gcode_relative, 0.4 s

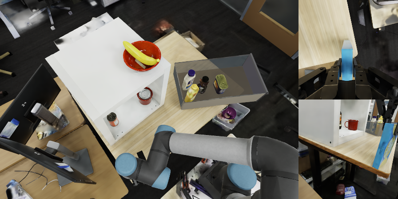R 322 354 123, 0 0 -100, -97 25 0, 20. Camera 191 358 1106, 34 -29 -89, -64 -76 0

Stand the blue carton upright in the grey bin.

G91 G1 X-0.4 Y-0.4 Z20.2 A0.0 B-0.1 C0.0 S19.2
